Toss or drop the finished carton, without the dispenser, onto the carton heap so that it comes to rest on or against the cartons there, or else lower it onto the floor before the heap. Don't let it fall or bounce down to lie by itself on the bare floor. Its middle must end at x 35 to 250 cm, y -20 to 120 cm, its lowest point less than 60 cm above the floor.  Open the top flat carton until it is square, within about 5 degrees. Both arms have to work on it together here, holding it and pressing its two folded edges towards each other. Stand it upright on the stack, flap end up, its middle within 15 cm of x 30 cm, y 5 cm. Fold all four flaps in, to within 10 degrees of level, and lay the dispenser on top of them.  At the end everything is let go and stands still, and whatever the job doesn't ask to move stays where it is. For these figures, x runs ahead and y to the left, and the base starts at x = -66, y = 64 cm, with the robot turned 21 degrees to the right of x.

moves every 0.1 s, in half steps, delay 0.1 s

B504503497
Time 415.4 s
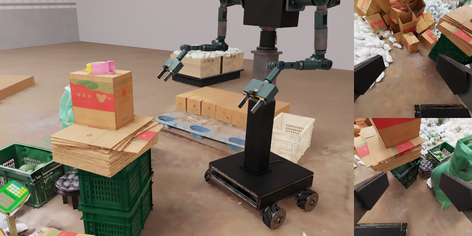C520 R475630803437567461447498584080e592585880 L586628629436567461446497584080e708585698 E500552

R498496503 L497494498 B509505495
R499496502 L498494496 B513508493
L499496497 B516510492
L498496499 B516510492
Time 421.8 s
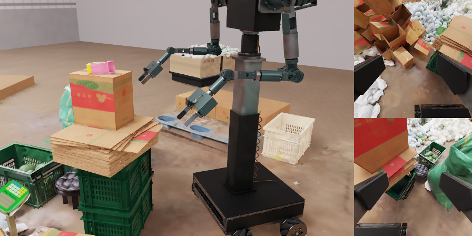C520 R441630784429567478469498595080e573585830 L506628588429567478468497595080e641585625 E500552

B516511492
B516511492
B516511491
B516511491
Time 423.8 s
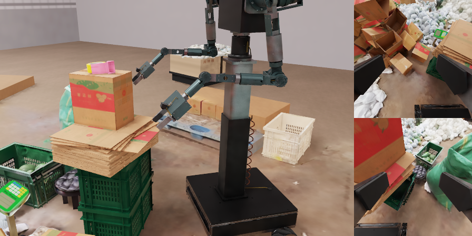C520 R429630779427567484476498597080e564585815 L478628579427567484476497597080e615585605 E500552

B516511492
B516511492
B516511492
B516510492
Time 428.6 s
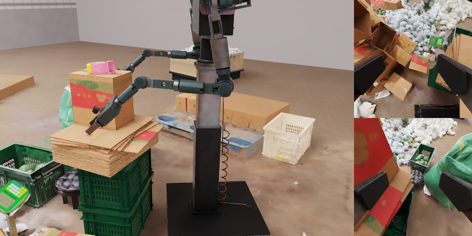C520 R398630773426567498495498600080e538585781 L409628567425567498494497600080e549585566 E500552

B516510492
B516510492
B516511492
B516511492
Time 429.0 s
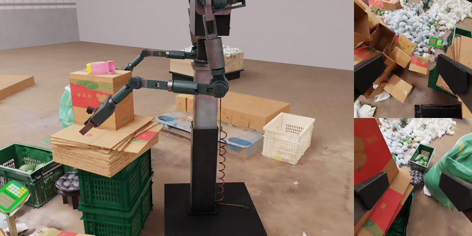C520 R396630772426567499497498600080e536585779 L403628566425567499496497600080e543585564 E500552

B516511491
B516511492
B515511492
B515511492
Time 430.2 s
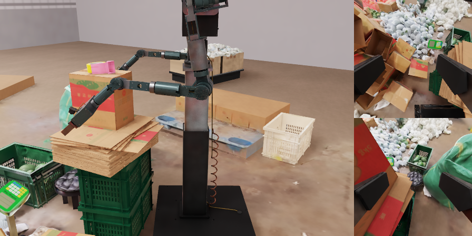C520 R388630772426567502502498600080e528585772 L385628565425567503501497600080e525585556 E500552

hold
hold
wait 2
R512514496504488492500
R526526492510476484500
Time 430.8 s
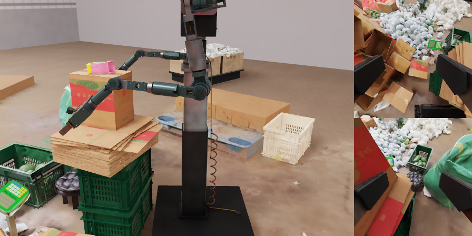C520 R388630771426568502500498600080e527584773 L384628565425567503501497600080e524585555 E500552

R542540491518462476500
R556554487521452468500
R560558491523448464500
R558556489523448466500
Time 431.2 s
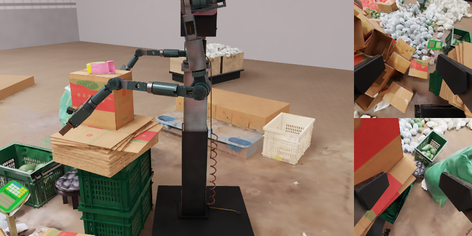C520 R399641768444582491468489594080e524581787 L384628565425567503501497600080e524585555 E500552

R556554489523448466500
R560556485523448464500
R554552487521450466500
R556554485521448466500
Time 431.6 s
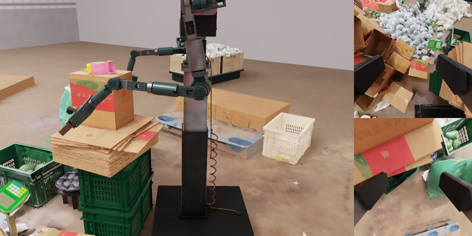C520 R412653765473596489431489571080e514576796 L384628565425567503501497600080e523585555 E500552

R540554485517456472500
R526556487514466476500
R508556486512474482500
R498556486508480488500
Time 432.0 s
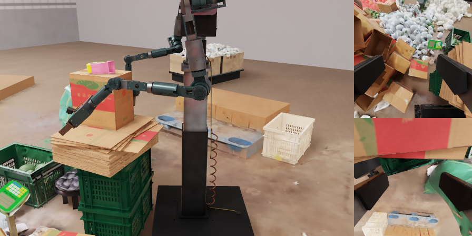C520 R421666763497600498411498545080e503574793 L384628565425567503501497600080e523585555 E500552

R496530490504490494500
R498504496
hold
hold
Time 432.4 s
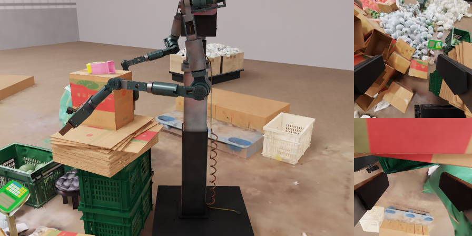C520 R421671762501600501408501539080e498574788 L384628565425567503501497600080e523585555 E500552

hold
R500506492
R498514486
R498516484
R500514484
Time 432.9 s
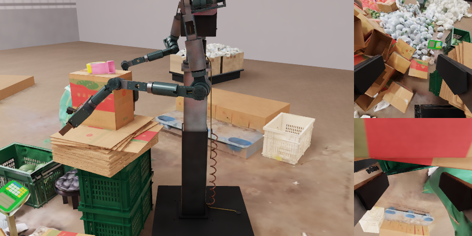C520 R420673760501600501408500539080e497575787 L384628565425567503501497600080e523585555 E500552

R500512484
R498514484
R494508482
R492500480
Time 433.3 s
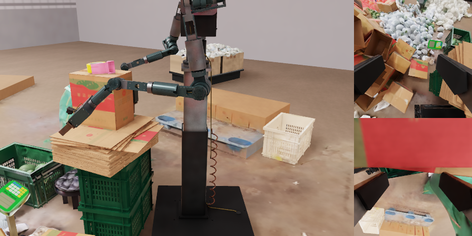C520 R420676757501600501408501539080e496575783 L384628565425567503501497600080e523585555 E500552

R492500478
R492500478
R490498478
R489500476
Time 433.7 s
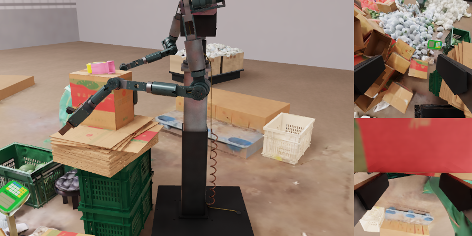C520 R419676756501600502408500540080e494575781 L383628566426567503502497600080e523585555 E500552

R494500482
R496498490
R498498494
R498500496
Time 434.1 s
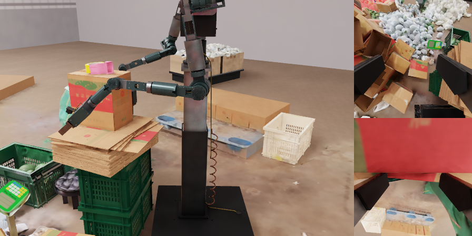C520 R418676753501600502409501541080e493575779 L383628566426567503502497600080e523585555 E500552

R498500496
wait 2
R494500486
R489500474
R487500468
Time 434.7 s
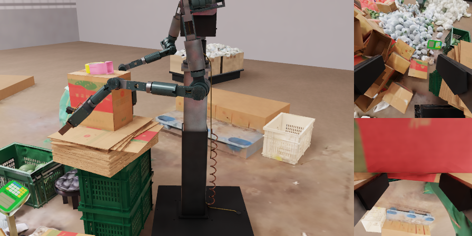C520 R418676752502600502409501541080e493575778 L383628567426567504502497600080e523585555 E500552

R487500464
R487500468
R487498470
R489498468
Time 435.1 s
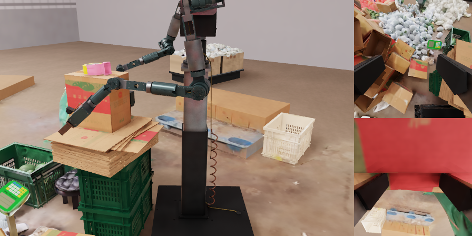C520 R415676746501600502409501540080e490574773 L383628567426567504502497600080e522585555 E500552

R489500468
R487500470
R487500468
R487500468
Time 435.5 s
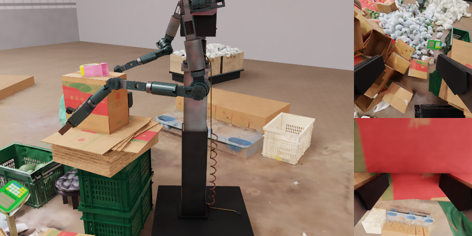C520 R413676740501600502408501540080e486573768 L383628566426567503502497600080e523585555 E500552

R487500468
R493500478
R498498492
hold
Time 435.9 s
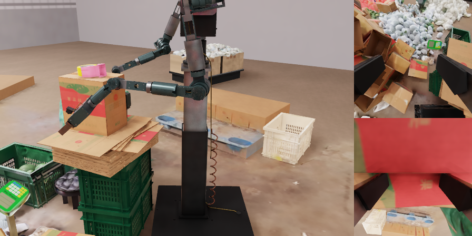C520 R411676735501600501409500540080e484572765 L383628566426567503502497600080e523585555 E500552

hold
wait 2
R502484506
R506466512
R505430520500512502500
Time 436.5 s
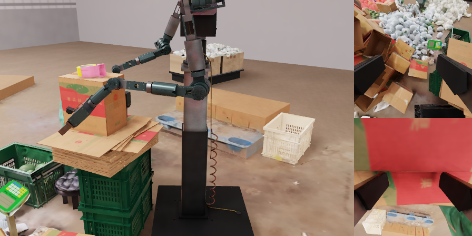C520 R411673734501600501408500540080e485573766 L383628566426567503502497600080e523585555 E500552

R503400522498522502500
R498376518498534504491
R492360514500546504491
R492358510498548504491
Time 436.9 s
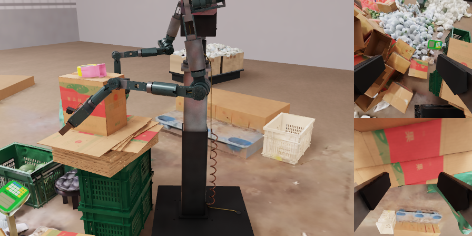C520 R411649737500600500418500557073e489574773 L383628566426567503501497600080e523585555 E500552

R490356508498550506493
R490356510500550506492
R490356508498548506494
R488356506498548506492
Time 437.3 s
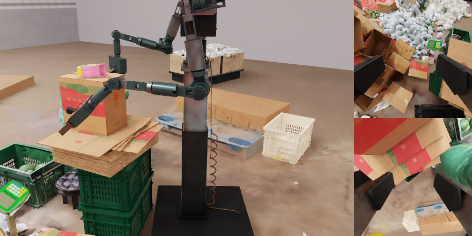C520 R411619740497600500445498584062e486573773 L383628566426567503502497600080e523585555 E500552

R488358506498548506493
R482372492498548506493
R472386483498546506495
R459408463498544506500
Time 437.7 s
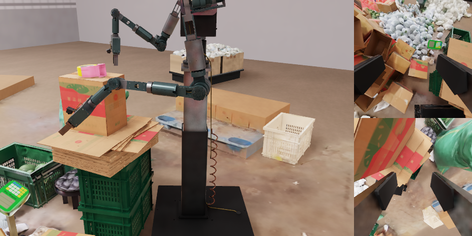C520 R408589740493600501479497598052e476567766 L383628566426567503502497600080e523585555 E500552

R451428449498544504500
R440452427496540504500
R430470414498538504500
R426482404498536502500
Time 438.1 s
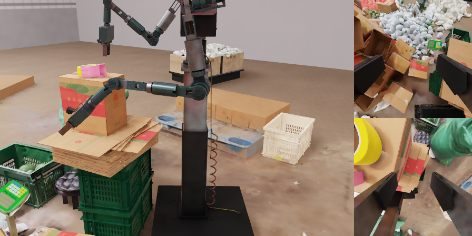C520 R396576728490599503512498599051e465557751 L383628566426567503502497600080e523585555 E500552

R423492398498536502500
R442496419498528500500
R461494441498520500500e473450477
R479494472500510502500e482472502
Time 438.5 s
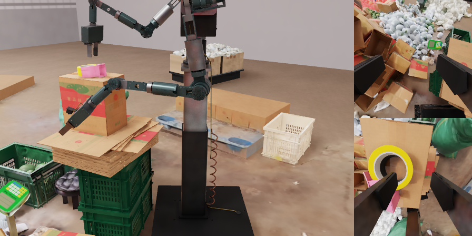C520 R382575708490599504535500594051e458544735 L383628565426567503501497600080e523585555 E500552

R496496498
R500500502
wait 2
R502512504
R502524504
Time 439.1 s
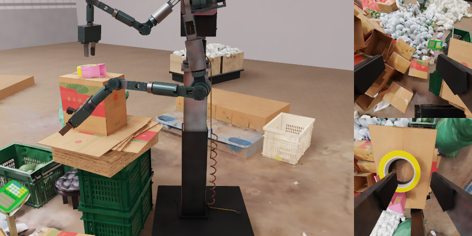C520 R380574706488599504537500593051e456542735 L384628565425567503501497600080e523585555 E500552

R504544508
R504558510e509528530
R506558508500498498500e507524534
R504552510
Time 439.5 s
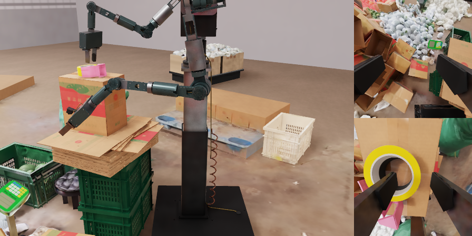C520 R380584707489599504537500593051e458546738 L384628565425567503501497600080e523585555 E500552

R502546506
R502542502
R502522500500500500460
R502506500500500500460e498500510
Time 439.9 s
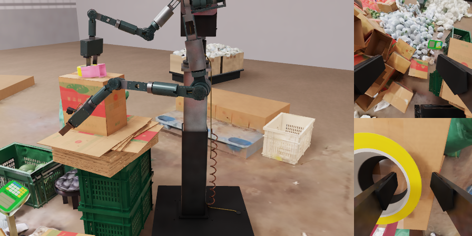C520 R381593708489599504536500593040e460550741 L384628565425567503501497600080e523585555 E500552

R500500500500500500470e496498510
R498498502500500500481
R500500502500500500482
R500500502500500500482
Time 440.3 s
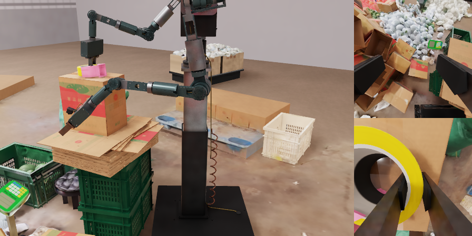C520 R381594708489599504536500593018e460550742 L384628565425567503501497600080e523585555 E500552

R500476500
R500452500
R498468500
R498492500
hold
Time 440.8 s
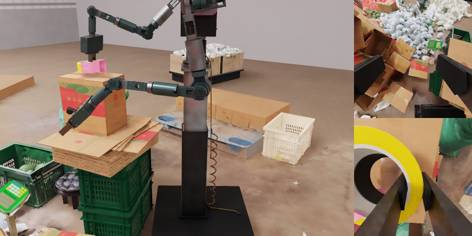C520 R381588709490599505536499593018e459548742 L384628565425567503501497600080e523585555 E500552

hold
hold
R518498520500498500490
R535498541500496500490
R557500571500492500490
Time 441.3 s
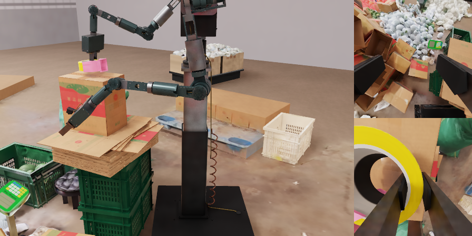C520 R383587711489599504535500594018e460551745 L384628565425567503501497600080e523585555 E500552

R580502594502490500490
R584504602502490500490
R584506602500490500490
R578516593500490502490
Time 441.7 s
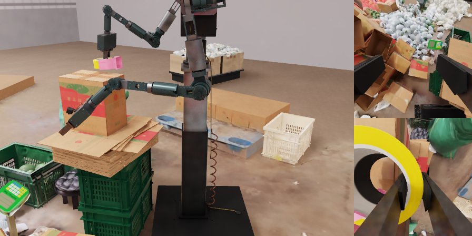C520 R400587730489599503527500596018e470563760 L384628565425567503501497600080e523585555 E500552

R570528583502490500490
R565550569502492498490
R557564555500492500490
R549586537500490500490
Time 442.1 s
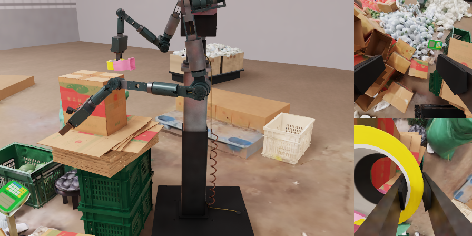C520 R414594745488599502519500598018e484572775 L384628565425567503501497600080e523585555 E500552

R543600525502492500490
R538616513502492498490
R532628503500492498490e573518527
R534630501500492496490e566512521
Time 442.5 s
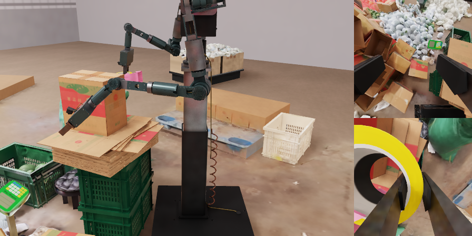C520 R422617749487599501513500599018e501578782 L384628565425567503501497600080e523585555 E500552

R534630501500492496490
R532628499500492498490
R532628499502492498490
R530616499500492498490
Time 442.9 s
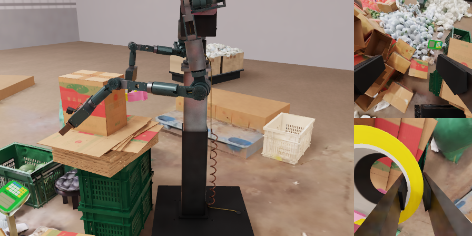C520 R427645750488599501506500600018e513580784 L384628565425567503501497600080e523585555 E500552

R524604502500494498490
R518580500
R512560498500498500490
R506544498
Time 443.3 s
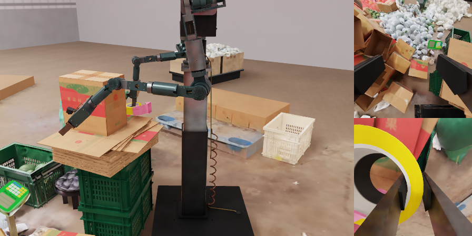C520 R432665750489599501503499600018e518581782 L384628565425567503501497600080e523585555 E500552

R504534500
R500518500
R502504500
hold
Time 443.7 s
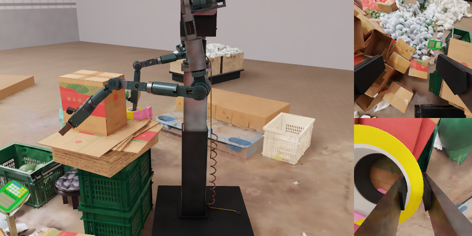C520 R433671750489599501502499600018e519582781 L384628565425567503501497600080e523585555 E500552

hold
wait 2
R500500500500500500528
R500500498500500500528
R500500500500500500515
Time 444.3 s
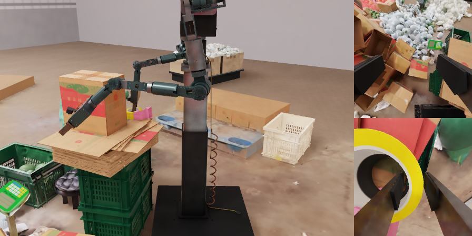C520 R432671750489599501502499600038e519582781 L384628565425567503501497600080e523585555 E500552

hold
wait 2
R500462498 L495498530514498494500
R498422500 L489496558528496487500
R488420496488508498500 L484492576536494485500
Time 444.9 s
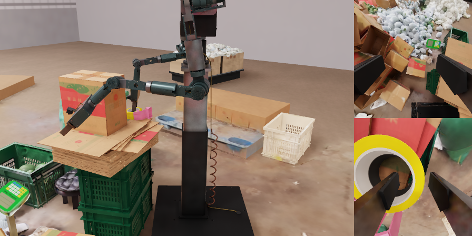C520 R433665749489599500502500600046e518582781 L383628569428569507500490599080e521585557 E500552

R480430490478518496500 L482490584538494485500
R464442483466532495507 L478488596538494483500
R455452473452540493507 L478490608542494481500
R452456475448544491507 L476488612542494483500e446492523
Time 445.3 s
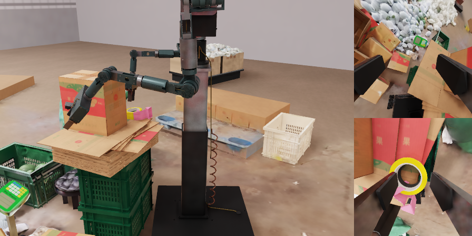C520 R427651745491598480520521596051e516581782 L380626589437573525492462592080e511584563 E500552

R452458475446546489505 L476488612542494483500e448490515
R449456471446546491506 L478488610542494481500
R451458471448544491505 L478488610542494481500
R449458471444544491507 L478490612544494481500e454486517
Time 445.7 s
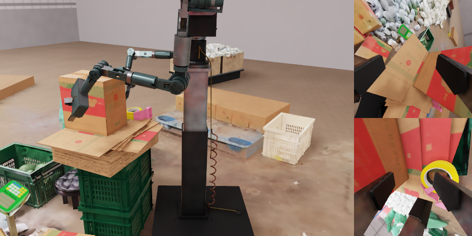C520 R416641739485583446551553567061e513583775 L376625613445570545480437575080e500582570 E500552

R449456471444546489506 L478490612544494481500e452484505
R451456471446546489506 L478490608540494483500
R451458471446546491505 L478490610540494481500
R451458471446544489507 L480492612542494479500e450478513
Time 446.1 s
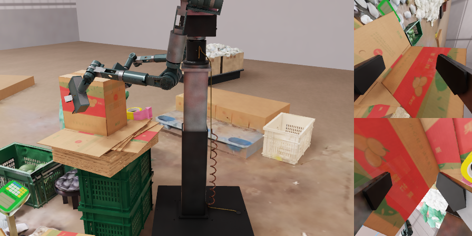C520 R405630732467556425571568519071e511584763 L371623638452560564466420549080e491578575 E500552

R453458471444544489506 L478488610542494481500e448474505
R462466477456534493500 L484494582532496487500
R474476481470524495500 L487494558522496490500
R488488490486512496500 L493494532512498494500e478490496
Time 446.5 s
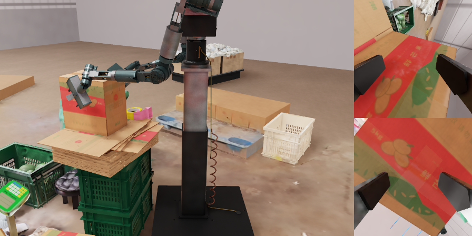C520 R395622726447531421574561473077e511584750 L367621658455546577454415524080e482574579 E500552

R498498496 L498496510e490498484
hold
hold
hold
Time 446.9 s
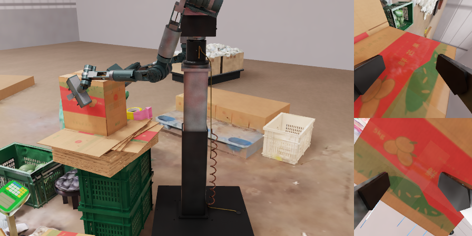C520 R395621725445528422574559468077e511583747 L367620662456544578452415521080e479573578 E500552

R494500486 L506500520
R487500470500502500500 L515500540
R485500468 L517500542e498500494
R487498470 L515500536e492500480
R489498474 L515502526
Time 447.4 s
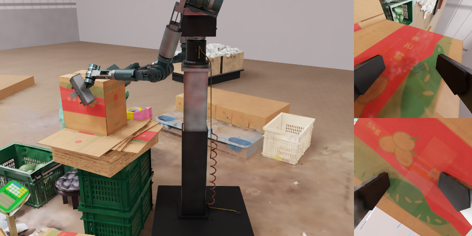C520 R392621721444528422574559468077e510583745 L369620669456543578452415520080e480573579 E500552

R492500478e504502508 L510502520
R496474490e512504516 L506476512
R502452500 L504450504e491502468
R502444496 L502440504e485498460
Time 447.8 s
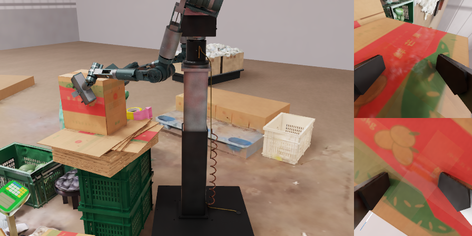C520 R391619719443529423574559468077e511583746 L370618670455545577452415521080e480573578 E500552

R500442496 L504444502
R500466498 L502466502
R500492498e504502510 L502492504
Re504502510 L502500504
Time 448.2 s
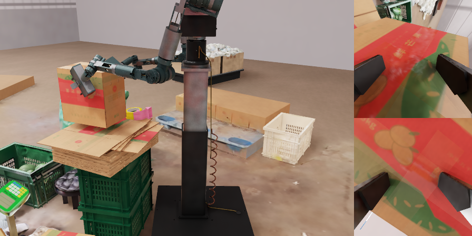C520 R391609719443529423574559468077e512583746 L370609670455544578452415521080e478573573 E500552

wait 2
L502498504
L502500504
L502500504
L502498504
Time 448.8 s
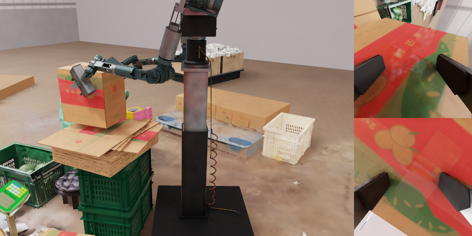C520 R391610719443529423574559468077e513583746 L370609670455544577452415521080e478573573 E500552

L502498504
L502498504
L502498502
hold
L502498504
R498490478 L500490482
R495480458498498500500 L497480458
R488464420498494502500 L492464420500498502500
R481452388500492502500 L491454390500494502500
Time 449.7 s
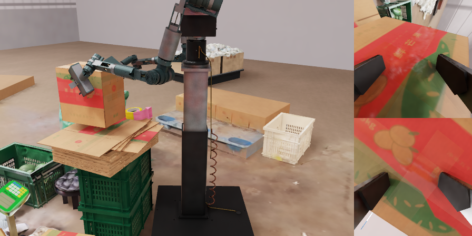C520 R390607712444529422574558468077e512583744 L369606664455544578452415521080e479574568 E500552

R474436357500492502500e481488472 L486442356500492500500e516502404
R472428341500492502500e473486477 L486434342500492500500e511494398
R474428335498490500500 L482432334498490500500
R474424335498488502500 L484430334500490500500
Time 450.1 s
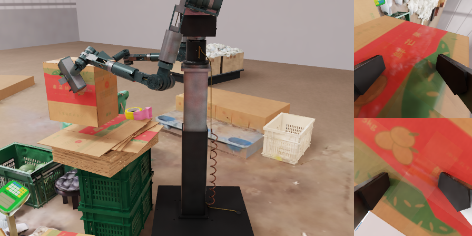C520 R384594683448529420576559472077e507579737 L366593633451545575451415519080e482573549 E500552

R474424335500490502500e441466463 L484430334500492500500
R472422335500490502500e433462472 L484430334500492500500
R474426337500490500500 L482430334500490500500e506468432
R474422335500490502500 L482430334500490500500e503466438
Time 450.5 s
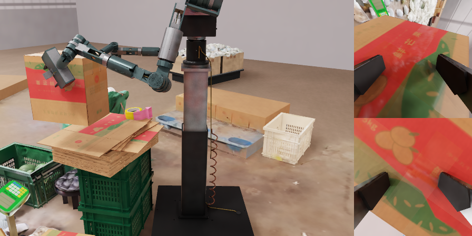C520 R378580648453529417578559477077e494571727 L363578597447545572450415516080e483567530 E500552

R476420335498494502500e421430462 L472422311
R480422334e402424496 L463416283
R502430406 L465400299
R514430482504496504500 L470386323
